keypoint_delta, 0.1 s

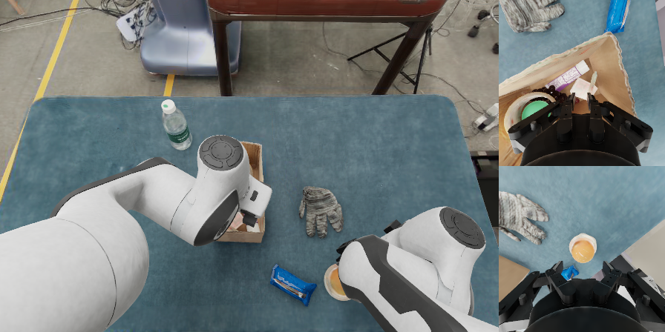R 244 757 48, -19 97 -15, 63 0 -78, 85. L -45 755 206, -1 100 -2, -40 -2 -92, 26. Camera 855, 0 92 40, 100 0 0

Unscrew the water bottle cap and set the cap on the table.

R500500500503500496497500503 L501475508501501504501500504
